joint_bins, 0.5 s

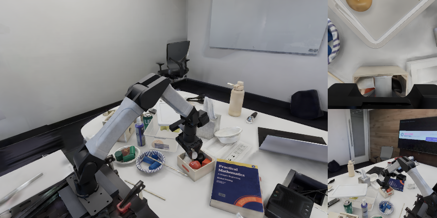R joints -10 143 97 -34 -14 -88, 475 -84 68, 20 21 -96, 97 -21 15, 37. Camera -105 -469 663, 63 63 -44, 69 -72 -4

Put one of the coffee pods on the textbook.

112 99 123 127 117 127 89
